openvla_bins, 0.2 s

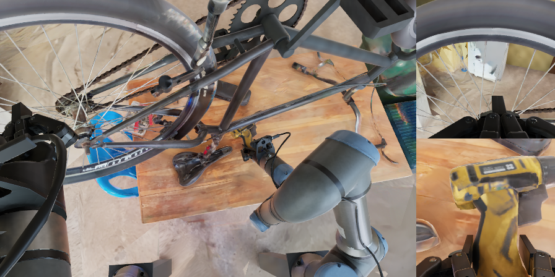R 181 26 1188, -28 -35 89, 92 -38 14, 51. L -246 -32 358, -41 -69 59, 89 -45 8, 0. Camera 1168, 0 -35 -94

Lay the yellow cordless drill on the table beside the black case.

126 119 125 142 122 131 30 128 128 128 128 128 128 1
